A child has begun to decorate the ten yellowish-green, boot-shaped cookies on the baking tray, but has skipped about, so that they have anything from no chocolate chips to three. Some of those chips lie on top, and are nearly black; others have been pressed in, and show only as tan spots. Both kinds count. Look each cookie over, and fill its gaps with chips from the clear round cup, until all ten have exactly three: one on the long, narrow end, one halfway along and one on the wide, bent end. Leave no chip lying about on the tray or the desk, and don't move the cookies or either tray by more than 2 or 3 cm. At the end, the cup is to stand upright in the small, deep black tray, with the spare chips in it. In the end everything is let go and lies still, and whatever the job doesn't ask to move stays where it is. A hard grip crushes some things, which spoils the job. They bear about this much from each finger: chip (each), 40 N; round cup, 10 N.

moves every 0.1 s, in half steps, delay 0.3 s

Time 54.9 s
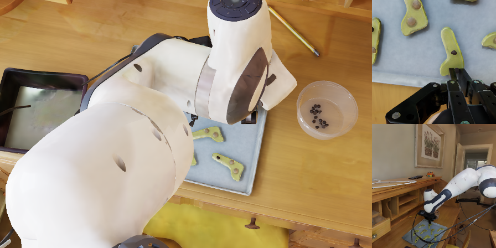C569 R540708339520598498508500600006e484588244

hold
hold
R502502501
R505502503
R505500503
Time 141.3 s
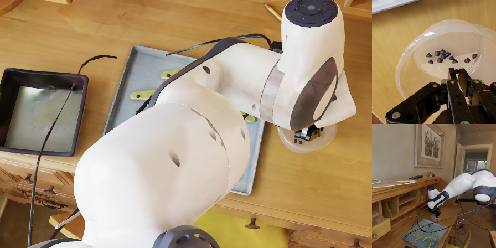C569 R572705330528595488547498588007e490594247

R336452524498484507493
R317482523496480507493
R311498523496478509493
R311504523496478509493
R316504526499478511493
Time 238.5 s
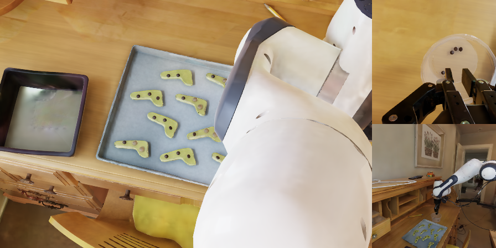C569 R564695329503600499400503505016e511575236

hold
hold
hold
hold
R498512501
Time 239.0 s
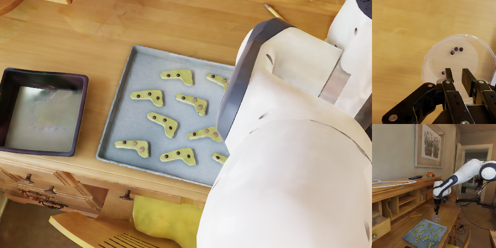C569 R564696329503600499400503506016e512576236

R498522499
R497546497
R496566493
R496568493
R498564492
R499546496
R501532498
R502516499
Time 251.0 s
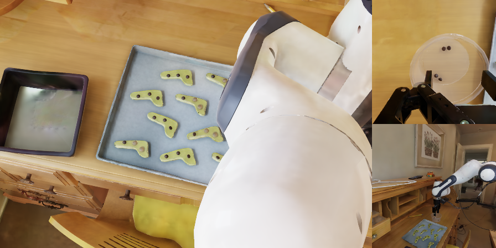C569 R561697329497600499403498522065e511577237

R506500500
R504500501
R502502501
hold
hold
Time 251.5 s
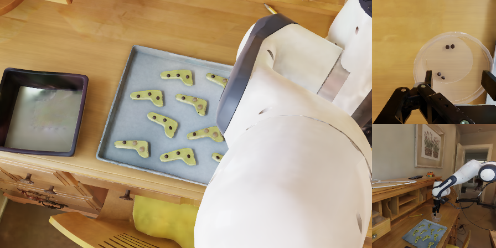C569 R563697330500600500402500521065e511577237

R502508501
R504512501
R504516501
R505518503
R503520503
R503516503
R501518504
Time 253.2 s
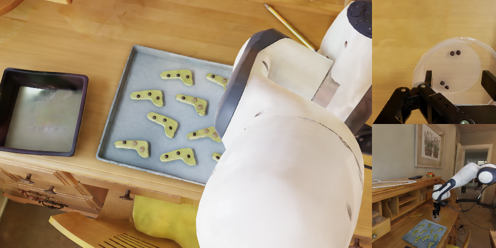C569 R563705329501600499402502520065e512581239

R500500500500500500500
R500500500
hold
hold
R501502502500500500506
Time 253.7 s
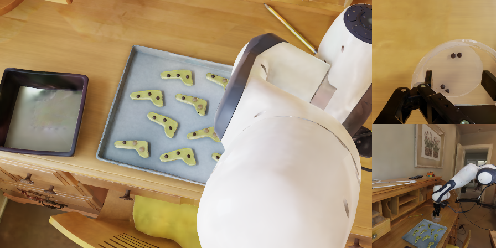C569 R563707328501600498402502520065e512582240

R501506504500500500506
R500510506500500500505
R500514508
R501516510
R502516514
R502514514
R502512514
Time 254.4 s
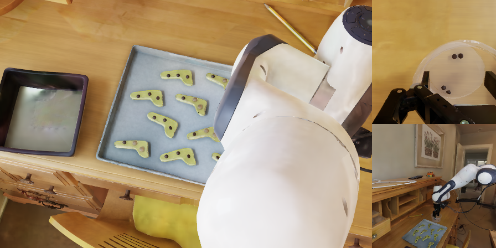C569 R563708328502600498402502520071e512582240

R502510514
R501508512
R501506512
R501506512
R501506512
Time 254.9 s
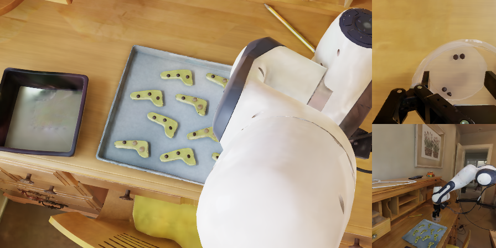C569 R563710329502600498402502520071e512583241

R501506512
R501504510
R500502508
R499500504
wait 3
R497500497
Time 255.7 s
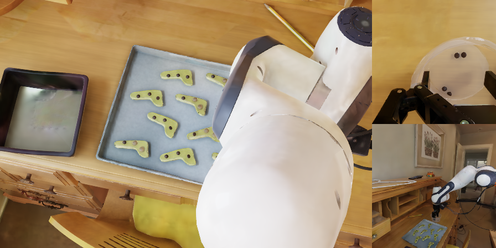C569 R563710330502600499402502520071e512585241

R497498497
hold
hold
R499502498
R499504498
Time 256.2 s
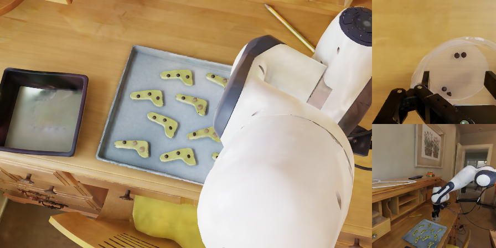C569 R563710330502600498402502520071e512585241

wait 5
R500506500
R500508500
R500508500
R500506500
R500506500
R500506500
R500506500
R500504500
R500504500
R501504502
R501506502
R501508502
R501508502
R501508502
R501508502
R501508502
R501508502
R501508502
R501508502
R501508502
R501496502
R501484502
R501472502
R501460502
R500460500
R500462500
R499464498
R499466496
R501468496
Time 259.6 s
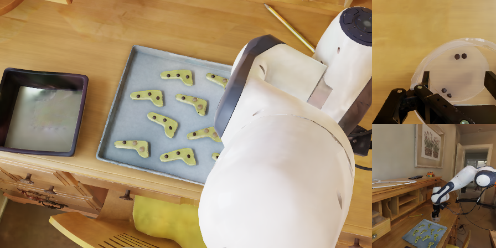C569 R563710331501600499402502520071e512585241

R499468496
R500470494
R500478492
R501488489
R503498489
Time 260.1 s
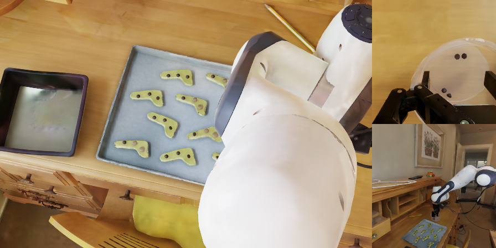C569 R563708331501600499402501520071e512584241

R501506489
R500506492
R499504496
hold
hold
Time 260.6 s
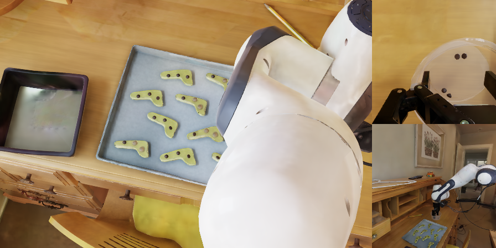C569 R563706330501600498402501521071e512582240

R503498503
R503498503
R503500503
hold
hold
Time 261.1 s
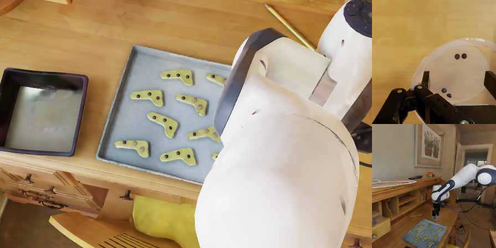C569 R563706330501600498402502520071e512582240

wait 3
R498486501
R494472502
R468444503
R440424501
R389424497
R348432494
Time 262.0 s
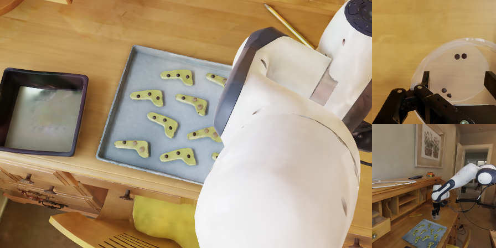C569 R562702331502600500402502519071e509579239

R320452489
R311470486
R314480483
R321486487
R327486491
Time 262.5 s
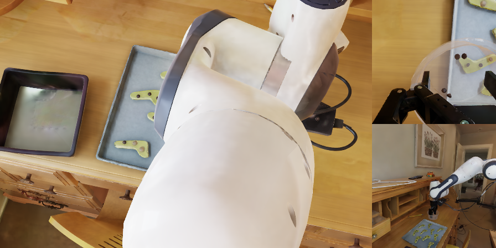C569 R533692333501600499402501519071e499571234

R326486496
R325486498
R323486501
R322486503
R323486505
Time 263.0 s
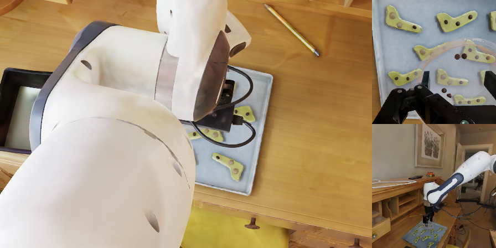C569 R498690333502600498402502519071e487567230

R323484507
R322484511
R323486515
R326492517
R350510520
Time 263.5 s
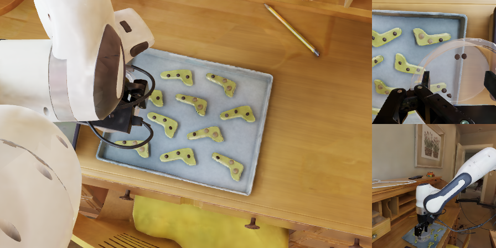C569 R466688332501600500402501519071e477567227

R371528522
R419544523495504497500
R457556523495504497500
R484544523
R493530521
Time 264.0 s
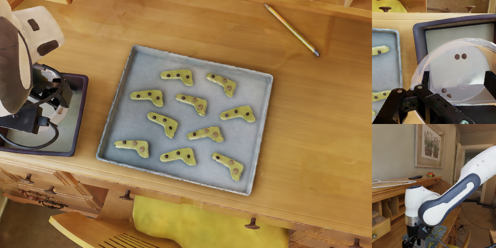C569 R438688331501600500402501519071e468570227

R493514521
R495506520
R495504518
R496504516
R496506514
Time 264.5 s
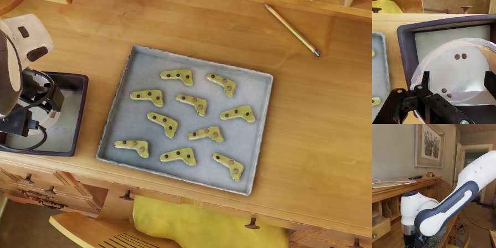C569 R436693332502600499402502519071e466575230

R495504510
R493502506
R494500502
R496498499
R497496497
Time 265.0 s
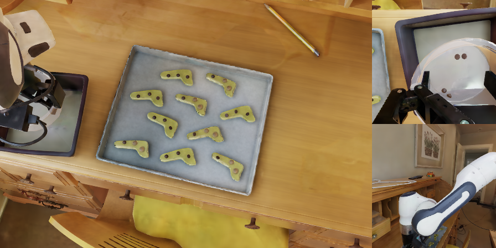C569 R436694334502600498402502521071e466577231

R499496496
R501498496
R501498496
R501498496
R501498496
R501498496
R501498496
R501498496
R501498496
R501498496
R501498496
R501498496
R501498496
R498516501
R495532504
R495562505
R495588510
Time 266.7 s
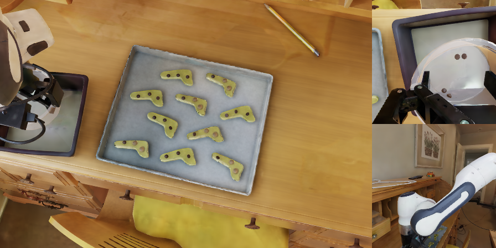C569 R436694334502600498402502521071e465578232

R496592514
R497586518
R495564520
R494544523
R493526525505498503500
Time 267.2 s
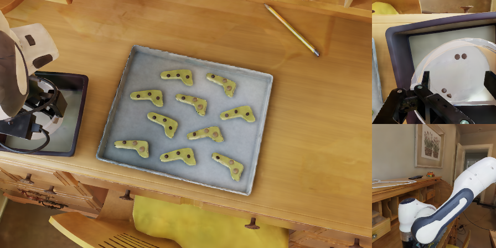C569 R436704332502600496402503521071e465581234

R493516525505498503500
R493512525505498503500
R495512524504496501500
R495512524504496501500
R494512523504496501500
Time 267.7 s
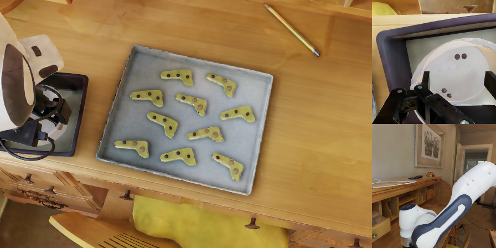C569 R436708332502600496402503522071e464584235

R494512523
R496512516
R499508511
R500504506
hold
hold
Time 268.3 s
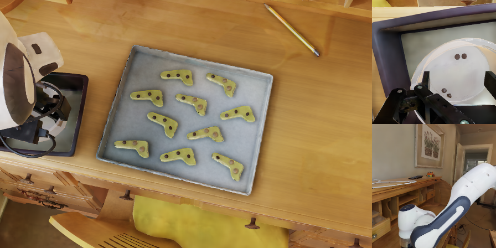C569 R435710335502600498402502520071e464586236

R499496496
R501498496
R501498496
R501498496
R501498496
R501498496
R501498496
R501498496
R501498496
R501498496
R501498496
R501498496
R501498496
R501498496500500500489
R501498496500500500489
R501498496500500500491
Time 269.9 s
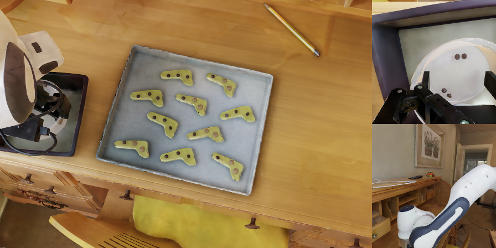C569 R435710336501600499402502520070e464586236

R501498496
R501478496
R500500500
R500500500
R500506500
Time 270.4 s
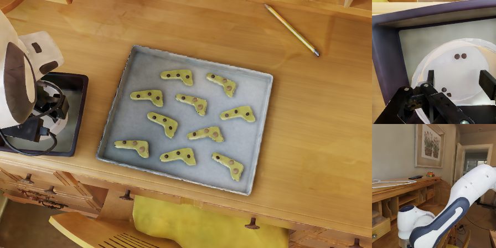C569 R435710336501600499402502520060e464586236

R500506500
R501506502
R501486502
R501468502
R505420496
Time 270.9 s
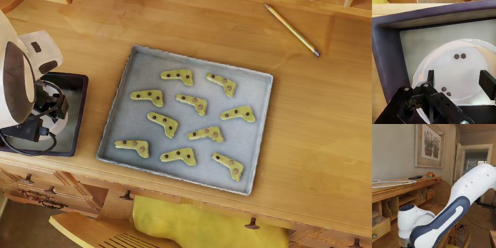C569 R435709335501600499402501520060e464584235

R510378493
R535352477
R562342463
R573370456
R572402452
R552446462
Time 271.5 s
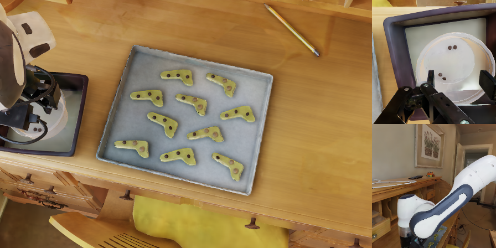C569 R436690335499600499402500521060e467576231

R532480474
R521498488
R513506496500498494500
R509504504
R505500509
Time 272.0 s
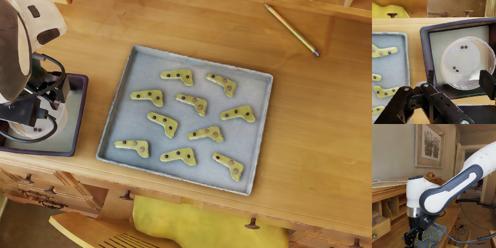C569 R444677329499600498402500521060e472565223

R501498510
R499498511
R498498509
R498498509
R498498507
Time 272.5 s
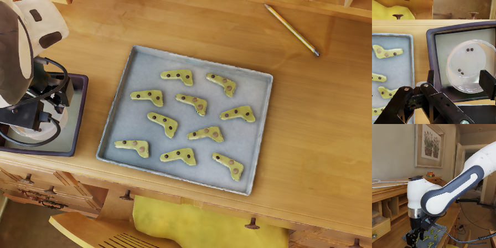C569 R445678328502600497402502520060e472565223

R498500507
R497500505
R499500504
R499502504
R499504502
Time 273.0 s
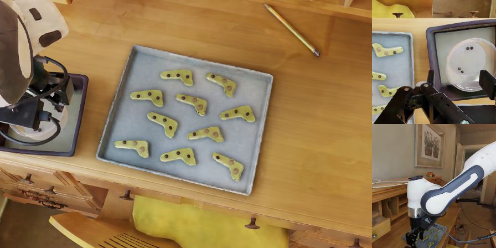C569 R445678329501600498402502520060e472565223

R501504502
R501504502
hold
hold
hold
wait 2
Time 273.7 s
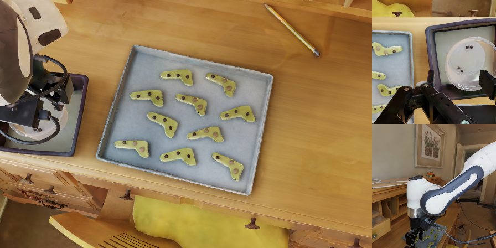C569 R445678329502600498402502520060e472565223

hold
hold
hold
hold
hold
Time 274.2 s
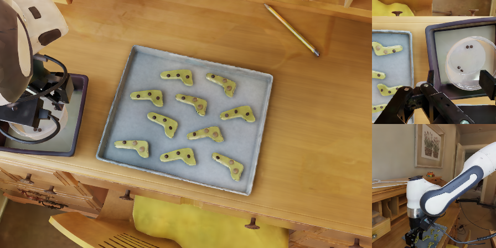C569 R445678329502600498402502520060e471565223

hold
hold
hold
hold
hold
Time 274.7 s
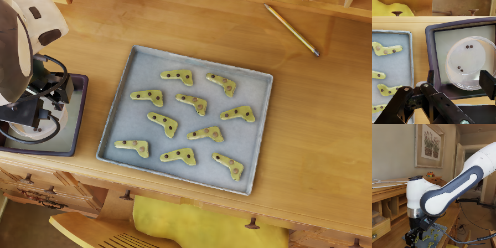C569 R445678329502600498402502520060e471565223

hold
hold
hold
hold
hold
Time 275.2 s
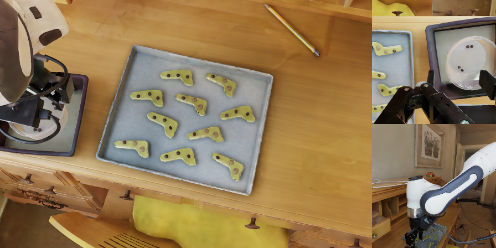C569 R445678330502600498402502520060e471565223

done
